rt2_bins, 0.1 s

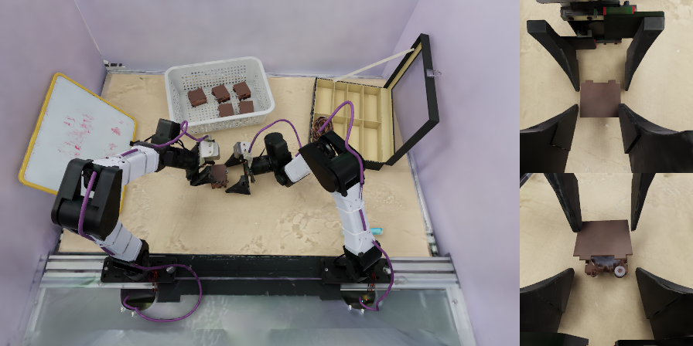R 294 73 21, -13 97 -20, 99 14 0, 87. L 287 114 73, 12 -82 -56, -99 -13 -2, 56. Camera -186 12 975, 46 -4 -89, 0 -100 4

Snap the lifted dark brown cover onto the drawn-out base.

0 128 128 128 128 128 128 5 128 128 128 128 128 128 212
